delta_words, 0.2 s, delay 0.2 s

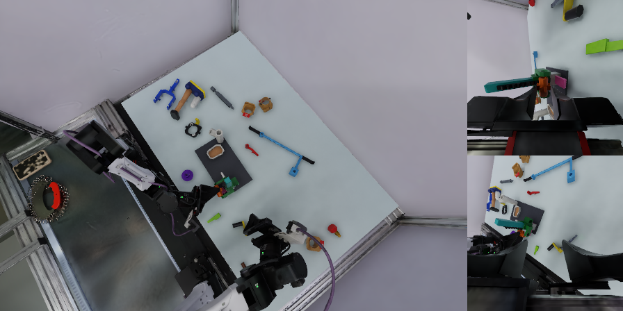R 92 762 -22, 13 58 80, 76 46 -46, 79. L -74 872 84, 95 31 -7, -32 93 -18, 31. Camera 955, 0 97 26, 100 0 0

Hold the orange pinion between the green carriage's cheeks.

R right 0 open 1 L left 1 down 7 tipaway 1 ccw 1 tipleft 1 close 13
